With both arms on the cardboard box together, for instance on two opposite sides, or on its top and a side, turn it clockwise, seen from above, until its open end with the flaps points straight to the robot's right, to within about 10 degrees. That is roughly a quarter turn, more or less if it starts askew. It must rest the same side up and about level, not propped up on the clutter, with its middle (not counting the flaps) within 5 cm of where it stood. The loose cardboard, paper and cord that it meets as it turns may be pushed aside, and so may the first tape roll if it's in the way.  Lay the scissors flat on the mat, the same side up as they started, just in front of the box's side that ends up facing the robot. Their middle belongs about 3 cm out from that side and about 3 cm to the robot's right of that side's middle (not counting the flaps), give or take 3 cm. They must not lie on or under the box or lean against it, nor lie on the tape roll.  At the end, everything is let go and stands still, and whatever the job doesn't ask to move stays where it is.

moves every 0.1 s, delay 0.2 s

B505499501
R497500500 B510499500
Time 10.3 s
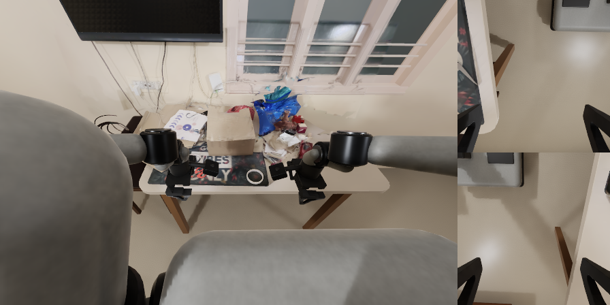C546 R558615319499600496498504600089e616528270 L467615322499600501503501400089e415527267

R497500500 B514499500
R498500500 B517498500
B518498500
B519498500
B519498500
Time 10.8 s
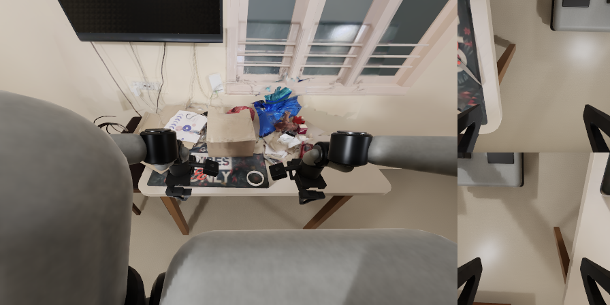C547 R555616319499600496498504600089e612529271 L464616323499600501503501400089e412528267

B519497500
B519497500
B518497500
B518497500
B518498501
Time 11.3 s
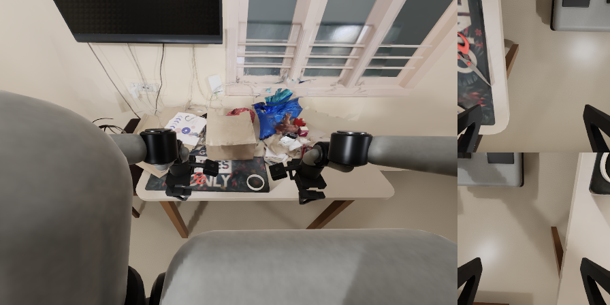C546 R557619323499600496497504600089e615532275 L466619326499600501504501400089e414531270

B518498501
B519498500
B519497500
B519497500
B519497500
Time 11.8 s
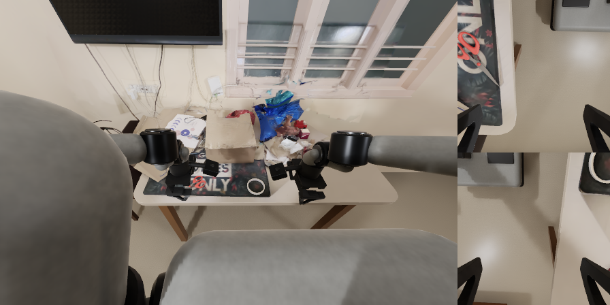C546 R558618320499600496497504600089e616530271 L467618323499600501504501400089e416530267

B518497500
B518498500
B518498500
B518498500
B519497500
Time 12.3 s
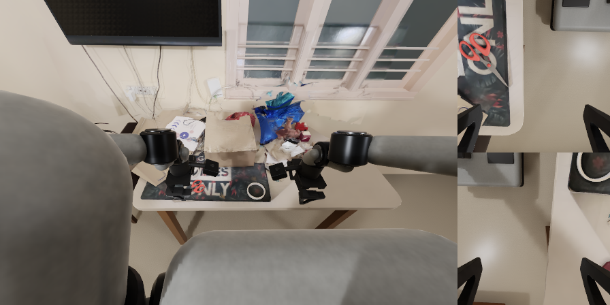C546 R559615323499600496497504600089e617527275 L468615326499600501504501400089e416526270

B519497500
B519497500
B519497500
B518498500
B518498500
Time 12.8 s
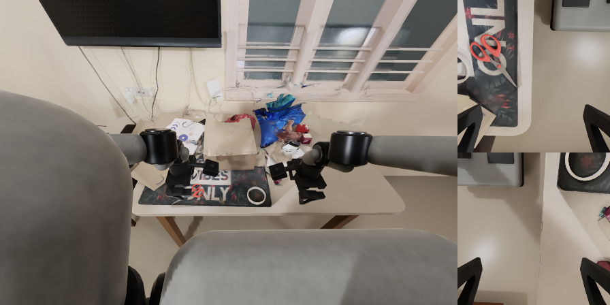C546 R556615320499600496497504600089e614527271 L465615323499600501504501400089e414527267

B518498500
B518497500
B519497500
B519497500
B519497500
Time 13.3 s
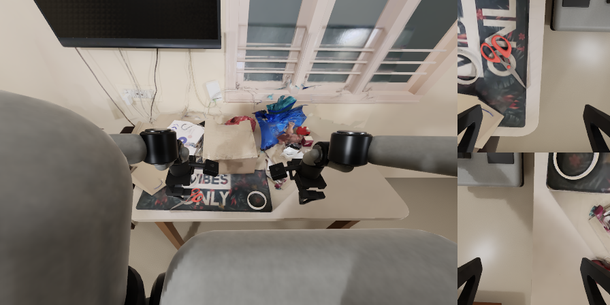C546 R558617319499600496498504600089e616530270 L467617322499600501503501400089e415529266

B519497500
B518498500
B518498500
B518498500
B519497500
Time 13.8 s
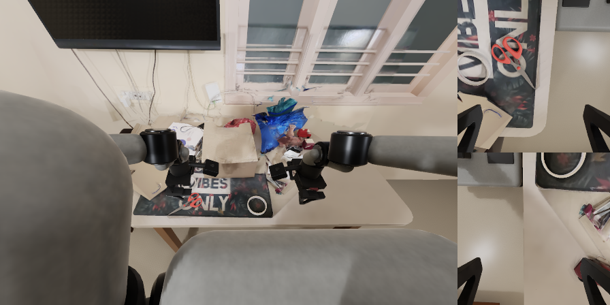C546 R556616318499600496497504600089e615529270 L465616320499600501504501400089e414528264

B519497500
B519497500
B519497500
B518498500
B518498500
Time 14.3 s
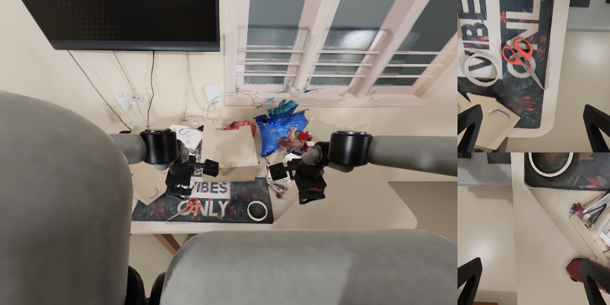C546 R559614321499600496498504600089e617527273 L468614325499600501503501400089e416526269

B518498500
B518497500
B519497500
B519497500
B519497500
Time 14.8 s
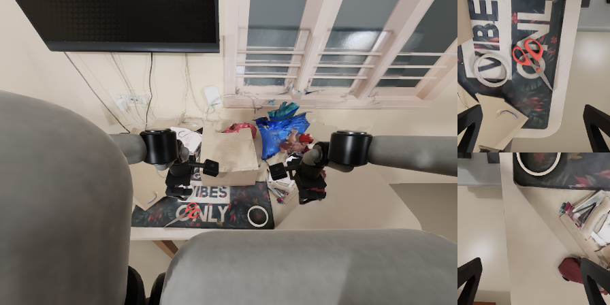C546 R560619318499600496497504600089e618531270 L469619321499600501504501400089e418531265

B519497500
B518498500
B518498500
B518498500
B518497500
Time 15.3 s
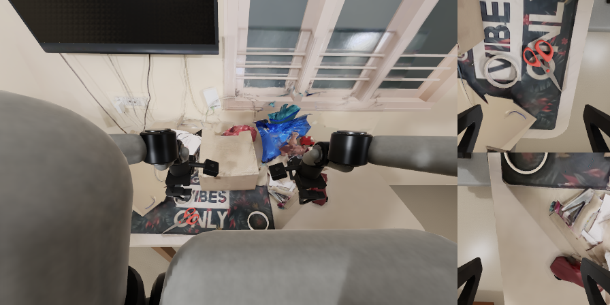C546 R557619320499600496498504600089e615532271 L466619323499600501503501400089e414531267

B519497500
B519497500
B519497500
B519498500
B518498500
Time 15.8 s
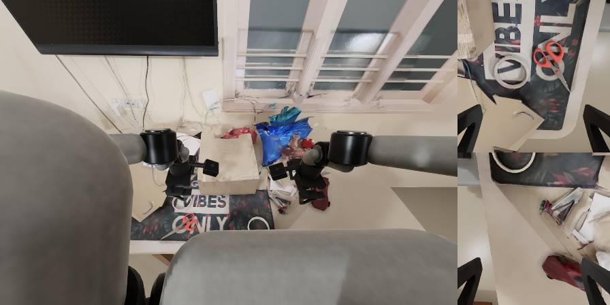C547 R557618317499600496497504600089e615530268 L466617320499600501504501400089e415529264

B518498500
B518497500
B519497500
B519497500
B519497500
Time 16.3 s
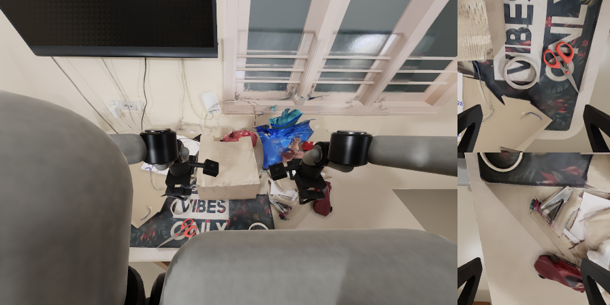C546 R557616319499600496498504600089e615529270 L466616322499600501503501400089e414528267

B519498500
B518498500
B518498500
B518497500
B518497500
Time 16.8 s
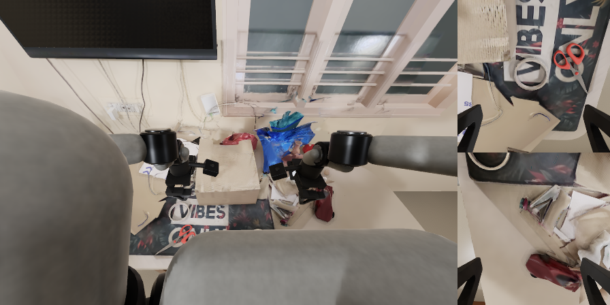C546 R558618321499600496497504600089e616530273 L467617324499600501504501400089e416529268

B514498500
B509498500
hold
hold
hold
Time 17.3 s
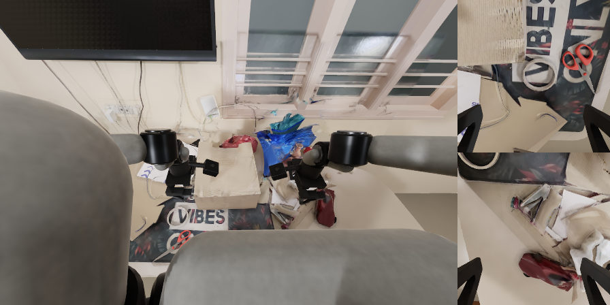C546 R557616317499600496498504600089e614528268 L466616321499600501503501400089e414528266

hold
L499511492500495500493
L497522485500489500493
L497531477498487499500
L498532475498486499500
L498528479499487499500e500515501
L498529477499488499500e500514500
